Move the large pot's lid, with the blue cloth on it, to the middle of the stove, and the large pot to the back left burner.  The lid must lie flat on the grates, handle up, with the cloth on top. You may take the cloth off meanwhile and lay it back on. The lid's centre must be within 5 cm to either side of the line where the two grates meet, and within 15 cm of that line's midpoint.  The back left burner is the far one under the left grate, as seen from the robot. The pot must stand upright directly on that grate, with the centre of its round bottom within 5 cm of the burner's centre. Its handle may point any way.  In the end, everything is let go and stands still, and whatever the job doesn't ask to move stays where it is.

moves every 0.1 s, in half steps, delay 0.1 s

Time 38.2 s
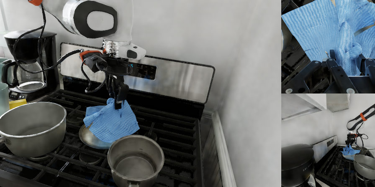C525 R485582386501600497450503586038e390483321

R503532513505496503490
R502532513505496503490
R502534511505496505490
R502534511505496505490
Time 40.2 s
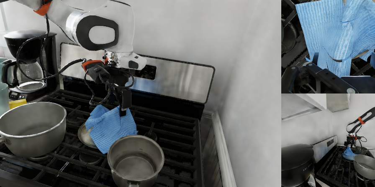C525 R486589388500600500448500585087e392485323

R495500497
R496498497
hold
hold
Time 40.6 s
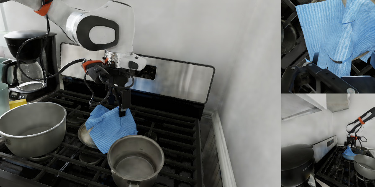C525 R486589388499600500448500585087e392485323

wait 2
R498466500502504500500
R498432500506506501500
R491394496507510504500
R484368489509514504500
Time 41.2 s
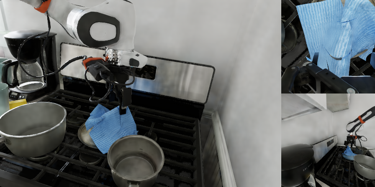C525 R486583388499600501449498586087e390483322

R459378469511516504466
R440398453511516504466
R421440437509516504469
R406474428509516504478
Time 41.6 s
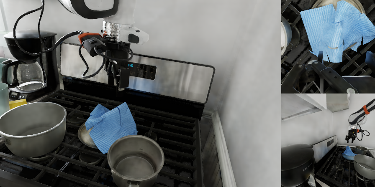C525 R482565385497600506454493588065e385477315

R399496424509516506488
R399504426510516502500
R403506427510516500500
R402506429512516500500
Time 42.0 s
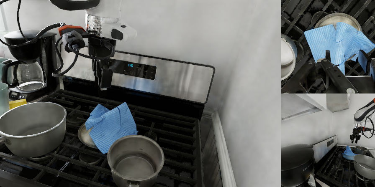C525 R471564375493599509459489591052e376470306

R402504429513514498500
R403502427513516498500
R405502428513516498500
R405502428513516498500
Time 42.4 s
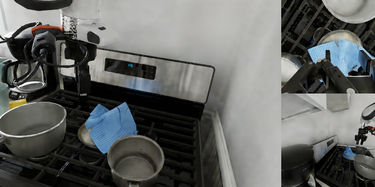C525 R459564366492599514464484592052e366466296

R406502428511516498500
R408502430511516496500
R408512432511514496500
R410522433511514496500
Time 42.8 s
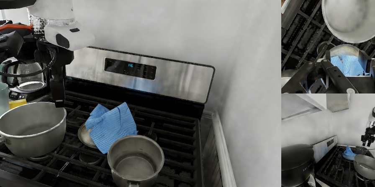C525 R447564356490598518469480593052e355464285

R417528438509512496500
R436524452507510495500
R450528463506510493500
R461530470504508493500
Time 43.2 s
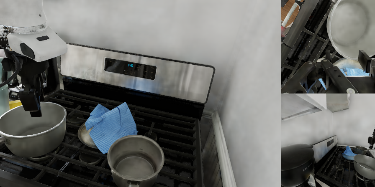C525 R437567349490597521471477593052e347464277

R467534473504508493500
R472532476502506492500
R478528477502506492500
R482524480501506494500
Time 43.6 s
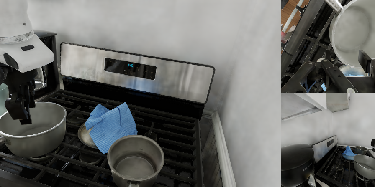C525 R433572347490597521472477593052e343465274

R486520481501504494500
R488518481502504492500
R488518481502504492500
R488518481502504492500
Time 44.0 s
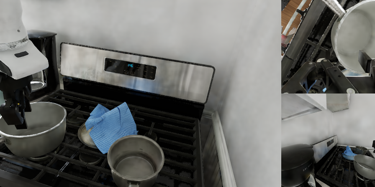C525 R431574345490597522473476593052e342465273

R491514484502504492500
R495510485502504492500
R498506487502502492500
R498506489502502492500
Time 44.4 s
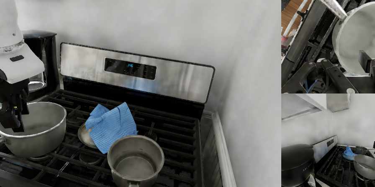C525 R430575345490597522473476593052e341465273

R500506490502502492500
R500506490500502492500
R498504489499502494500
R498502491
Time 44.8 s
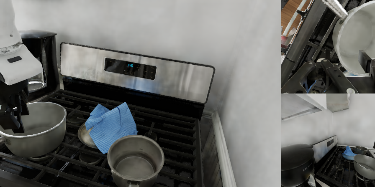C525 R430576344492597523474476593052e340466272

R499500494
hold
hold
hold
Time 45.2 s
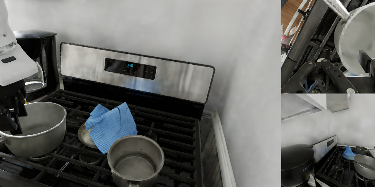C525 R430575343494597523473476593052e339466271

hold
hold
hold
hold
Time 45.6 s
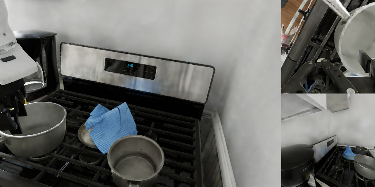C525 R430575343494597522473477594052e339466271

hold
R499526504
R496550507500502500500
R494548507
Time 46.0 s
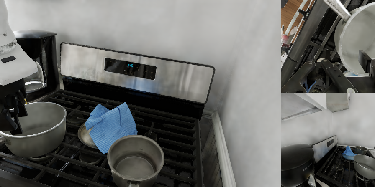C525 R430577343494597522474477594052e340466272

R491554513
R491550516
R492548521
R492536521
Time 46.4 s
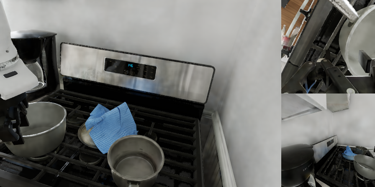C525 R430585343495598520475479594052e343465274

R491530523
R492526521505500503500
R492524521505500503500
R492524519505500503500
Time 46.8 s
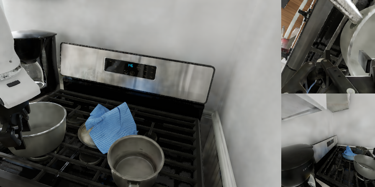C525 R430589344495598520476479595052e345464277

R492522519505498503500
R492522519505498503500
R492522519505498503500
R492518517505496503500
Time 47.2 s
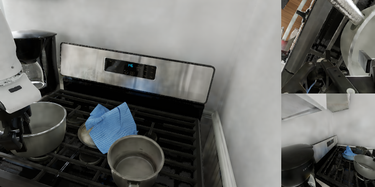C525 R429592345495598520477479595052e347464278

R493512515506496501500
R495506513506496501500
R496504511506496501460
R494502511505496503460
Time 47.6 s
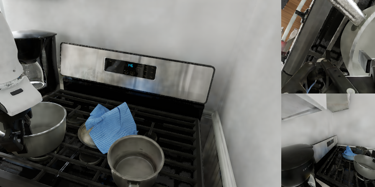C525 R429593345495598520476479595049e349464279

R494502511505496503460
R496502509504498503460
R497502505504498501470
R500502502502500500479
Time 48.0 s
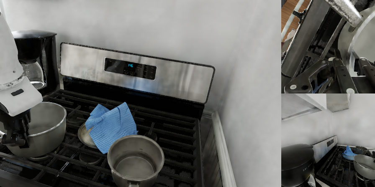C525 R428593347494597522475477594011e349464279

R502500500500500500488
R502500498500500500492
R502500498500500500492
R502500498500500500492
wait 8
R500464498
R500428498
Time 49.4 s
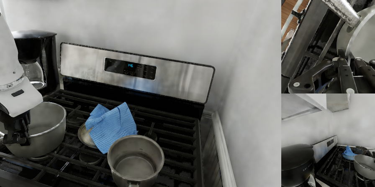C525 R428593347494597523475477594008e349464278

R502392509
R505362517
R511370547
R514388572
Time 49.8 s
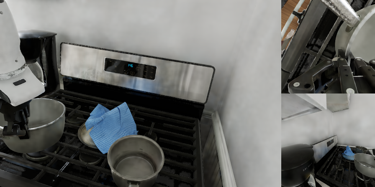C525 R429584349492597522474476594008e347464277

R511418567
R511444578
R512460590
R514466593
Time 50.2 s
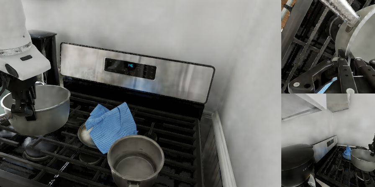C525 R431578357494597522473477594008e347464279

R517468606
R522466615
R523466609504506501492
R526464615504506499492
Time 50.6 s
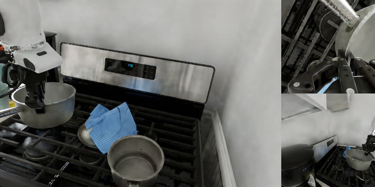C525 R432579368493598520473478594008e353464286

R525464617504506499492
R522464613504506499492
R521464617504506499492
R522464621506506499492
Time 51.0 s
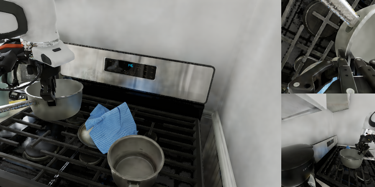C525 R435579381493598520473479594008e360465294

R520462614506506499492
R521468617506506499492
R521476619506506499492
R514476601506506501492
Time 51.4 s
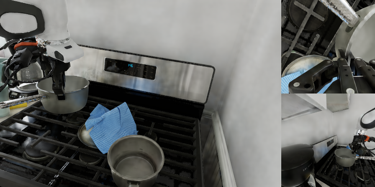C525 R438580393493598520473479594008e365467302

R510498580506504501492
R505514558506504501492
R501512543506504499492
R499510535506504499492
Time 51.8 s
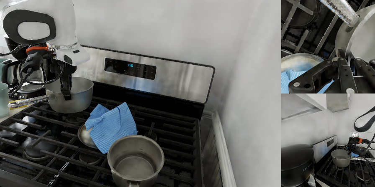C525 R440587399493598519474480594008e370469309

R496502530506504499492
R492494527508502500492
R491490525508502500492
R488486520506500499492
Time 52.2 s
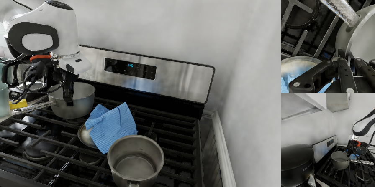C525 R441591400493598520475479595008e372471312

R488492518
R487496516
R485500513
R483504511
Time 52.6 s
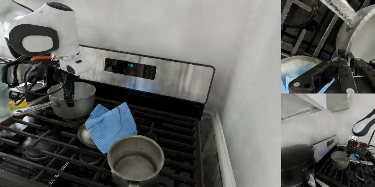C525 R441592401494598521475478594008e372471312

R483508511
R482508511
R482506511
R482506511
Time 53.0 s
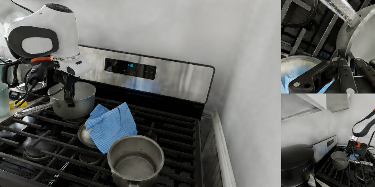C525 R441593401494598521475478594008e373471312

R482506511
R482506511
R482506511
R482504509
R485504505
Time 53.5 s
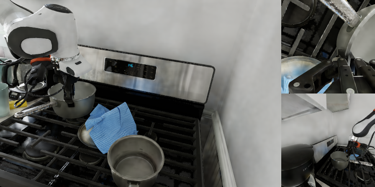C525 R441593402494597522475477594008e373471313

R485504503
R488504500
R490504500
R490504498
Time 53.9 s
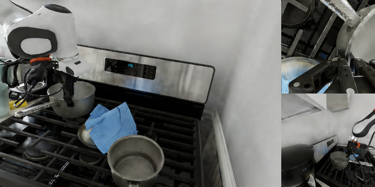C525 R440593402494597522474477594008e372471313

R490504498
R490504498
R493504496
R493504496
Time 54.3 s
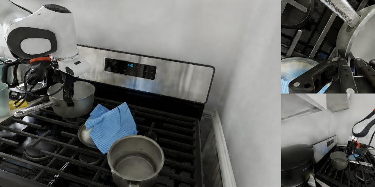C525 R440593402494597523474477594008e373471313

R493504496
R493504496
R493504496
R493504496
R493504494
R493504494
R493504494500502502540
R493504494500502502540
R495502495498502502540
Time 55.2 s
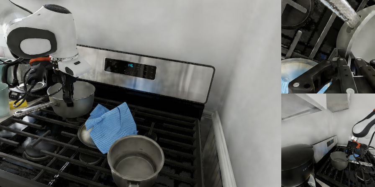C525 R438594402493597522475477594019e372471313

R508492500500502498531
R518484504501502496522
R518484504501500496513
R514486501
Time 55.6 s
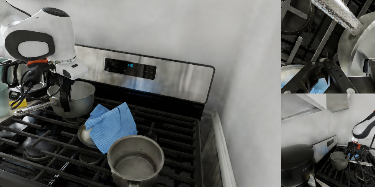C525 R438595402493597522476477594050e372471313

R512486500
R509490498
R505494497
R499500496
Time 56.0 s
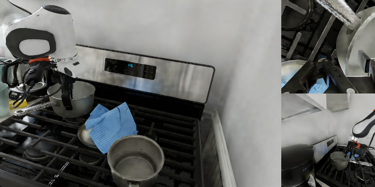C525 R440593402494597523475476594050e372471313

R496502497
R495502497
R495502497
R498468491
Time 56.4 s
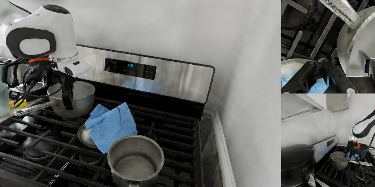C525 R439593402494597522475477594050e372471312

R501434484
R505392476500500500537
R506362471502500500537
R505348466502500500534
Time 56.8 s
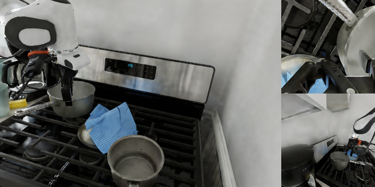C525 R440582399494598521475478594062e369469307

R503346464502500500525
R501396474502502500517
R501444486502500500508
R499488496
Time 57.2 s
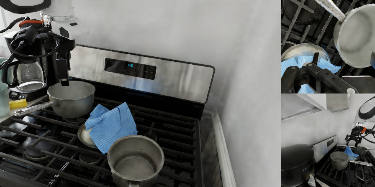C525 R441562395494597523475476594087e363465299

R502510500
R502514502
R504514503
R504510503
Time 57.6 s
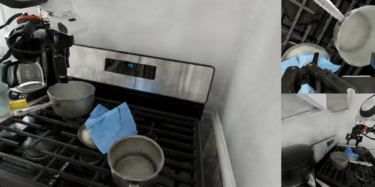C525 R441562394493597522475477594087e362465298

R503506505
R503502505
R503498505
R503496505
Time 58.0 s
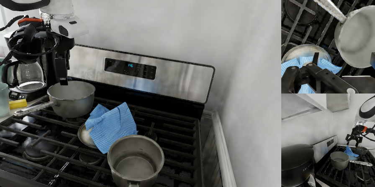C525 R441563394493597522476477594087e363465299

R503496505
R503496507
R501498504
R501498504
hold
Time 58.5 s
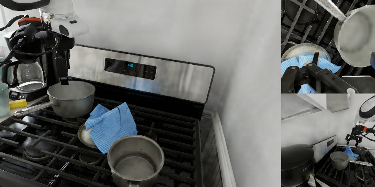C525 R441563395494597522475477594087e363465299

hold
hold
hold
hold
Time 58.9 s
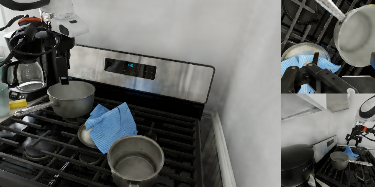C525 R441563395494597522475477594087e363465299

hold
hold
hold
hold
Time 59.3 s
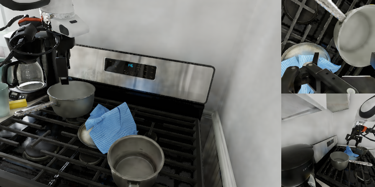C525 R441563395494597522475477594087e363465299

hold
hold
hold
hold
